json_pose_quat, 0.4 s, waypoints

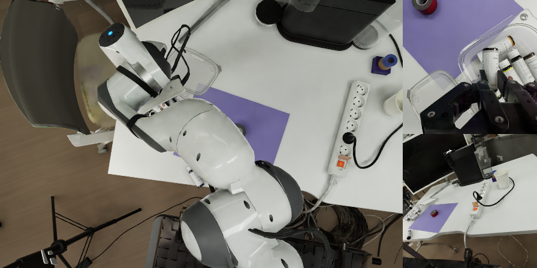R 518 330 103, -20 -34 -92, -57 80 -17, 21. Camera 328 192 1159, 10 3 -99, 17 -99 -1
{"arm": {"position": [0.518, 0.330, 0.103], "rotation": [0.148, 0.285, -0.937, 0.136], "gripper": 0.021}}

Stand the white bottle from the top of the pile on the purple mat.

{"arm": {"position": [0.512, 0.323, 0.118], "rotation": [0.087, 0.377, -0.921, 0.043], "gripper": 0.000}}
